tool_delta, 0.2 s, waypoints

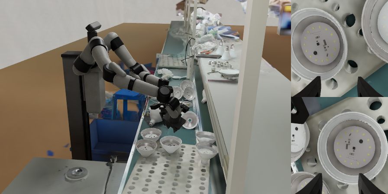R 139 686 1392, -6 86 51, 78 36 -51, 35. L 122 706 1498, -8 91 -40, -49 31 82, 36. Camera 879, 0 34 94, 100 0 0

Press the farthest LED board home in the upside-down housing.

R506504490497500499501 L502504503498501499501
